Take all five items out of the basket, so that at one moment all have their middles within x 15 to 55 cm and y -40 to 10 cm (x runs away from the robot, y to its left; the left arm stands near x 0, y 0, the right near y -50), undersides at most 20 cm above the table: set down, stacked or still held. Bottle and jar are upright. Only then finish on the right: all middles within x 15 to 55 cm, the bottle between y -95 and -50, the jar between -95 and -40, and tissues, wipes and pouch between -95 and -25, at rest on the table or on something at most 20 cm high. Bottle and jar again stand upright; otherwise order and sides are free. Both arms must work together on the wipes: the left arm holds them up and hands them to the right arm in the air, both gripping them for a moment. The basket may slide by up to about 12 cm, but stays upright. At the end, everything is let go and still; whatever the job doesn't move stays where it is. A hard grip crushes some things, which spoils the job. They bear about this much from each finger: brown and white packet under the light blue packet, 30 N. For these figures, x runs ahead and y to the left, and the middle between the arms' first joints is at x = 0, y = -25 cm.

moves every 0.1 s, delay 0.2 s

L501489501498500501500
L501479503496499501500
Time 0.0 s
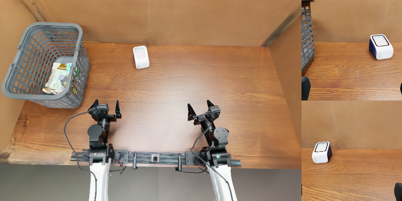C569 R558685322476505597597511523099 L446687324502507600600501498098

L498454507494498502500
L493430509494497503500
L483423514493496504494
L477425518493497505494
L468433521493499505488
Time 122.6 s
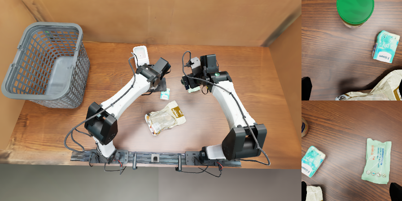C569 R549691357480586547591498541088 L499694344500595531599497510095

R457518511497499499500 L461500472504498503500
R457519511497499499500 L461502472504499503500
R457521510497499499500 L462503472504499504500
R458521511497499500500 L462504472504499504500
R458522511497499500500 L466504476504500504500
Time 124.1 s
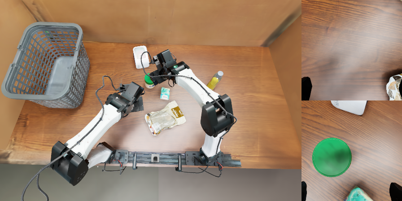C569 R509701368475587542585499552088 L471698322493592538599501514095

R487521503 L498500499
R487522502
R488521502
R490520501
R492518501
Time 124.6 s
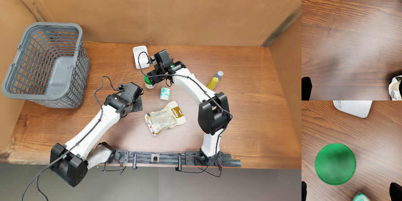C569 R506703369475587542585499552088 L470698322493592539599502514095

R493518500
R494518500
R494518499
R494518499
R496516498497500498500
R498509499
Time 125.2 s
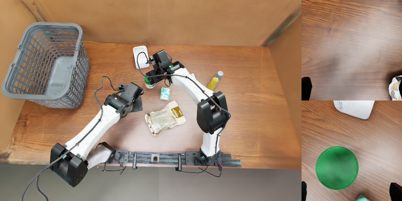C569 R505704370475587542585500552088 L470698322493592539599502514095

R499503501
hold
hold
hold
R495503499
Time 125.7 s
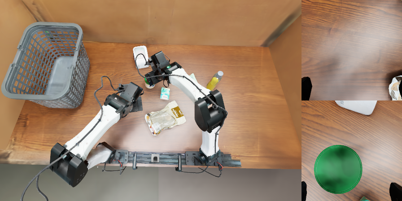C569 R504707370476588540585500552088 L470698322493592539599502514095

R490505498
R488515500
R489522503
R493525504
R496524503
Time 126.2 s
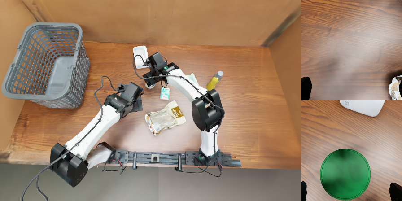C569 R501709370476588540585499553088 L470698322493592539599502514095

R498520501
R500515499
R501514498
R502514498
R502516498
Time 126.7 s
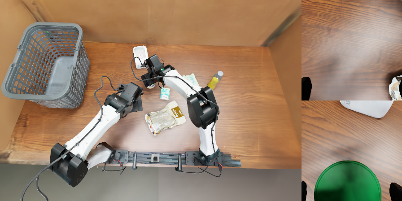C569 R498716372475588541585500552088 L470698322493592539599502514095

R502517497
R503518496
R503518496
R504516495
R504514494
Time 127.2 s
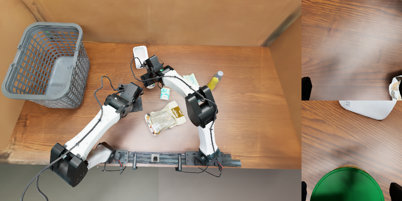C569 R497718374475587542585500552088 L470698322493592538599502514095

R504512493498500499494
R505511494498500499494
R506512492497500498488
R506513491497500498488
R505510493498500498488
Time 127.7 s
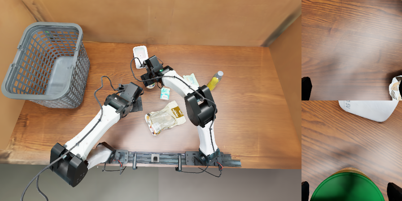C569 R496719375474587543585500552083 L470698322493592538599502514095

R503506496499500499488
R501500499500500500488
R500500499500500500488
R500500499500500500494
R500500500500500500494
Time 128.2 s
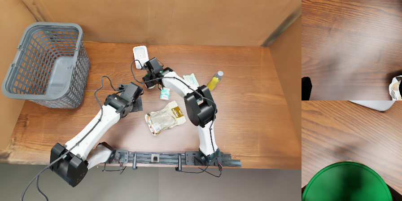C569 R498722372476588541585499552067 L470698322493592538599502514095

R500500499500500500494
R500500500500500500504
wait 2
R502489499
R503478499
R513461494
R522443491501501501500
R530442491504502503500
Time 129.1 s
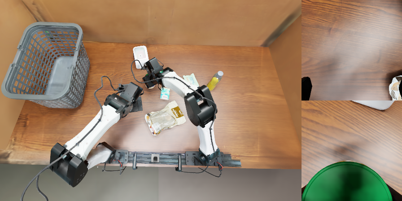C569 R499722371477589539585499552067 L470698322493592538599502514095

R533445493507502505500
R539457493506503504500
R541471492505502503500
R540478489504501503500
R538479489504501503500
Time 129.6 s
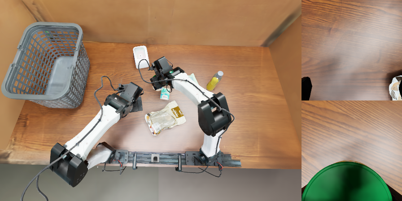C569 R511711363480590538587499549067 L470698322493592538599502514095

R537478490505500504500
R537478491506500504500
R537480490505500504500
R537482489505500503500
R536483489505500503500
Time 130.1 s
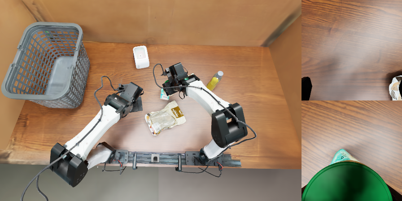C569 R526711355482591538589499545067 L470698322493592538599502514095

R536484489506499503500
R536485490506499503500
R536487489505499503500
R535488489505499503500
R534493490505498503500
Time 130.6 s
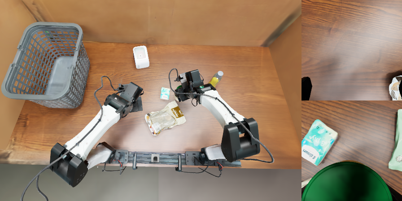C569 R544711346483590539591499540067 L470698322493592538599502514095

R532497490505498502500
R528499491505497502500
R519496495505497502500
R512497500506496502500
R508499503506496502500
